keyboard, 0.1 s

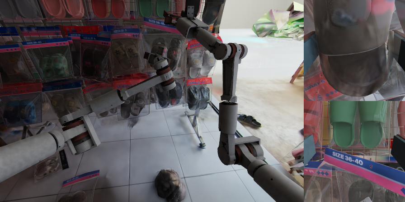R 91 -3 677, -36 -30 88, 93 0 37, 77. L 26 199 718, 0 21 98, 96 27 -6, 69. Base. Camera 1015, 0 55 83, 100 0 0

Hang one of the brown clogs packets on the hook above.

L> a1 f3 w2 x40
